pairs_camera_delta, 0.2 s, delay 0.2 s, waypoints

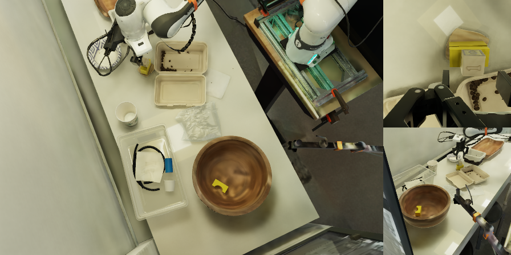R -206 -296 1288, 1 26 97, 31 -92 24, 57. Camera 1296, 0 -25 -97

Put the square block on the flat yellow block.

position x=+16 y=-21 z=-51 rotation rx=+0.8 ry=-0.4 rz=-0.1 grip=-1
